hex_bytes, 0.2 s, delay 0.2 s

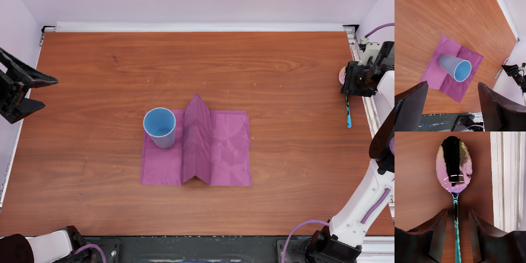R 491 833 492, 7 84 54, 99 0 -12, 28. L -327 538 316, 27 72 64, 62 -64 45, 64. Camera 851, 0 92 38, 100 0 0

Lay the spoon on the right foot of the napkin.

89182B7847BC82F822FFF800800800800800800455
